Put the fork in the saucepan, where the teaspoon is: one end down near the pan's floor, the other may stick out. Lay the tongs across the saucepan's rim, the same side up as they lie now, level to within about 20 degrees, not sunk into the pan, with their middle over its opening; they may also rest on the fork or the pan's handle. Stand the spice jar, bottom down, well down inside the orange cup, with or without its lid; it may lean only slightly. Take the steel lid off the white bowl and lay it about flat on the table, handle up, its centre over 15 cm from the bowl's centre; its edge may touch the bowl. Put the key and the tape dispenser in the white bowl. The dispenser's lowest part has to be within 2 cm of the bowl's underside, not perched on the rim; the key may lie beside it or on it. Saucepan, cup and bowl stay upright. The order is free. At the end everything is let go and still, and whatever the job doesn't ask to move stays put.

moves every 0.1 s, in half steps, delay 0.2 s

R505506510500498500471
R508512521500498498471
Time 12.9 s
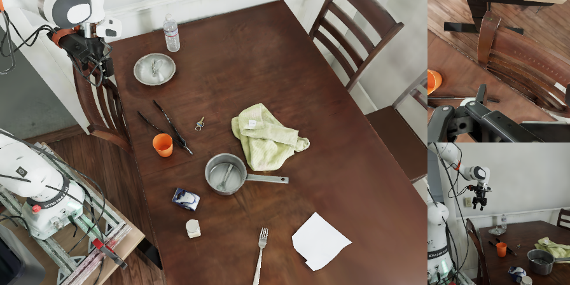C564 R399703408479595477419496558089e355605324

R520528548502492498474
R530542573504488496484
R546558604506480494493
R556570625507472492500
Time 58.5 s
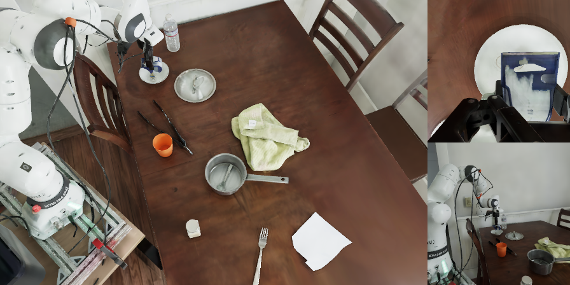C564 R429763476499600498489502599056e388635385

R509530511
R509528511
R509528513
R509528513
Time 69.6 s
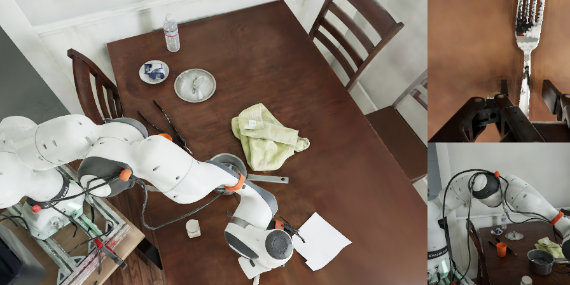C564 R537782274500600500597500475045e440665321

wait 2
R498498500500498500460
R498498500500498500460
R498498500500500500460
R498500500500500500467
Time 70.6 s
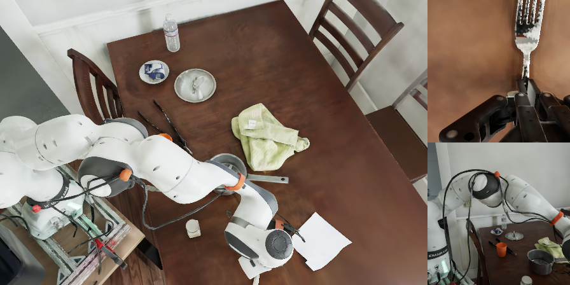C564 R537782274500600500597500476010e440665321

R498500500500500500491
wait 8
R498484500
R498468500
R498430502
R496392502
R482362527494496504491
R464344551487490509491
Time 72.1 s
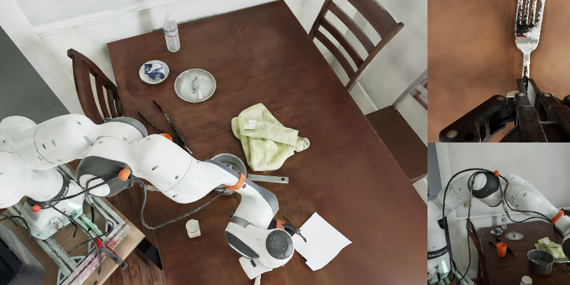C564 R539778274501600500597499476010e439663322

R442362594477482512491
R424388626469476514491
R410418645461474513491
R406436649455470508491
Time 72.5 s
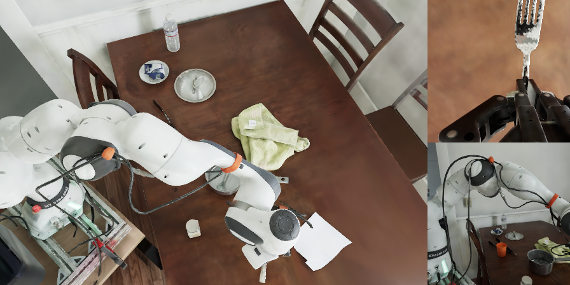C564 R538758280502600494599497484010e434651329

R406442645452468504491
R407442637450468502491
R411438631452468498491
R416434630454468494491
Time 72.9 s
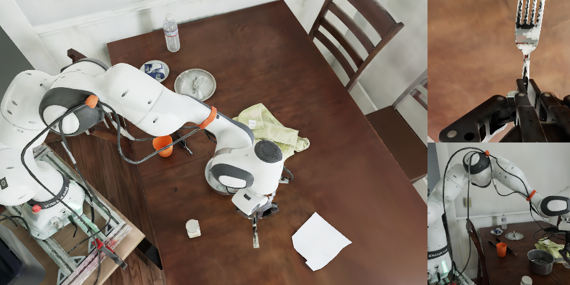C564 R529749304500596473600500502010e423637348

R424436620461472491491
R431440613465476491491
R443462590475482492491
R456480569481488492491
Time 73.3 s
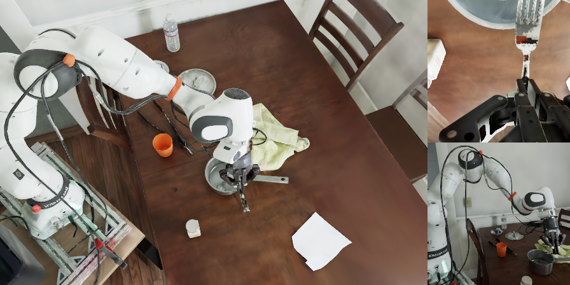C564 R518742327508587452598502520010e408630363

R474496530487494493491
R490504503491498493491
R501498486492500493491
R509490483494500494491
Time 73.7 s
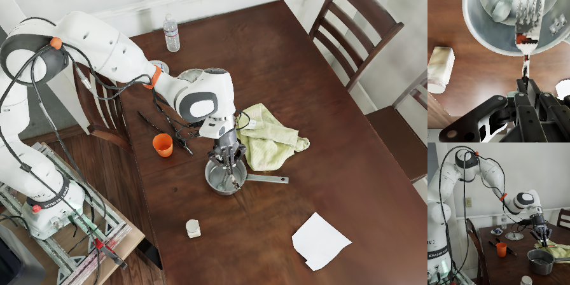C564 R511742340513583446596503527010e400627369

R513486487494500494491
R513484489494500494491
R513482491494500494491
R513482491494500494491
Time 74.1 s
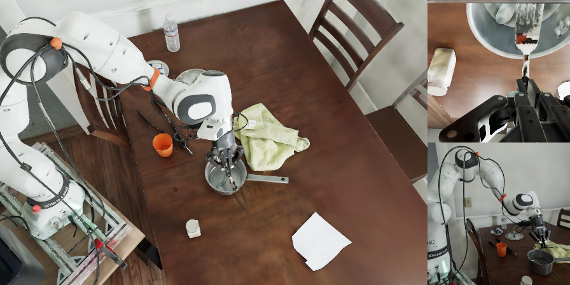C564 R510743339514583446596502528010e399627369

R511486493494502494491
R506490498
R504492502
R502494504
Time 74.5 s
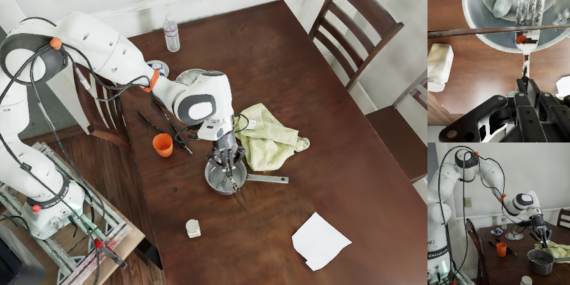C564 R511742337515581444596501527010e399627369

R502496504
hold
hold
hold
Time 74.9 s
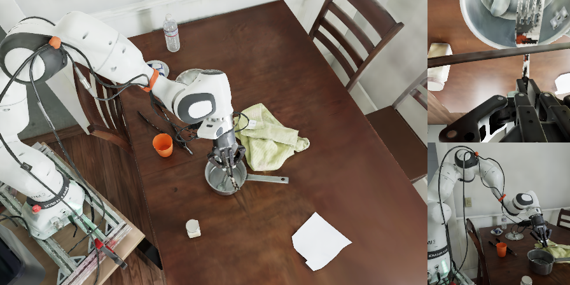C564 R511741338516581443596500527010e399627369

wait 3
R500530500
R498560500
R500562500
R502580502
R504584502
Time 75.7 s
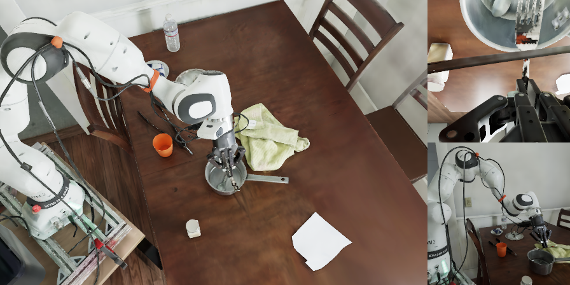C564 R511743337516580442596500527010e400629370

R504582502506500500491
R506576502506502500491
R506564504508502501491
R508546507508502499491
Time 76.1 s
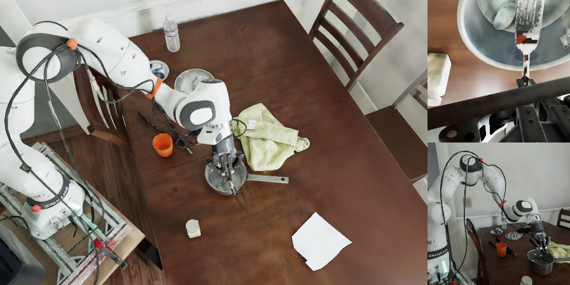C564 R511753337516579441596502528010e403634374

R509540507508502499491
R507536509508502499491
R507536509508502499491
R505538508508502499491
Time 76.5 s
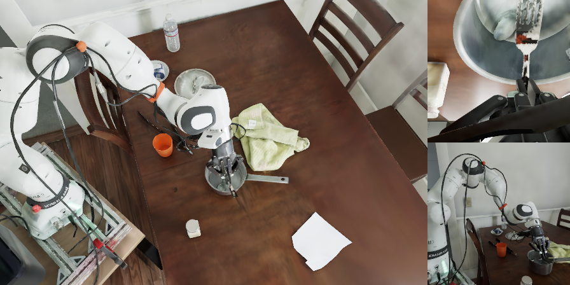C564 R511758337516579441596502528010e405637375

R506538506506502498491
R506538506506502498491
R508536507506502500491
R508530507508502501491
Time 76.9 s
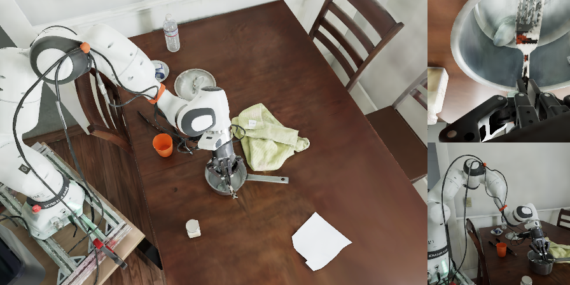C564 R511761337516579441596501528010e406638376

R508524507508502499491
R506520506508502499491
R506518506508502499491
R504518506508502501491
